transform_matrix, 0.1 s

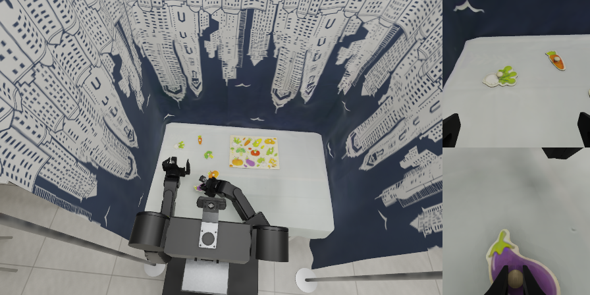R 320 87 42, 23 73 -64, 95 -31 -1, 12. L 448 229 89, 94 0 -33, 0 -100 -1, 99. Camera -126 -38 1294, 49 3 -87, 8 -100 1
right matrix: 0.207 0.951 0.230 0.320 0.606 -0.309 0.733 0.087 0.768 -0.012 -0.640 0.042; gripper: 0.012
left matrix: 0.328 -0.004 0.945 0.448 -0.012 -1.000 0.000 0.229 0.944 -0.011 -0.328 0.089; gripper: 0.099

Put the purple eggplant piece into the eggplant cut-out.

right matrix: 0.271 0.907 0.321 0.339 0.576 -0.420 0.701 0.061 0.771 -0.006 -0.636 0.047; gripper: 0.000
